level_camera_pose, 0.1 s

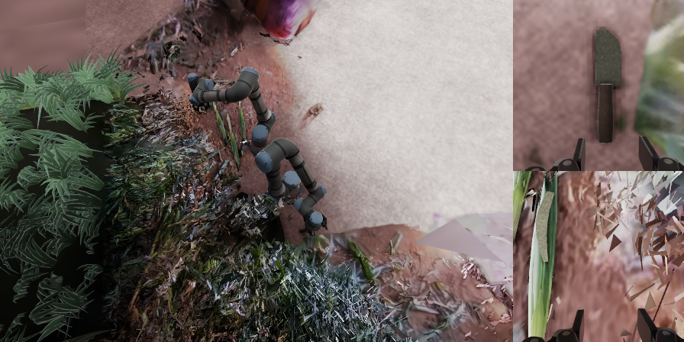R -433 1828 1281, 11 94 -33, -95 0 -31, 52. L 351 1863 350, 0 100 1, 29 0 -96, 51. Camera 1993, 0 92 39, 100 0 0
R392957570511594467405500469052 L588966338500600501529500404051

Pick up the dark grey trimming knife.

R391957571511594467405500469051 L589967338500600501531501405051
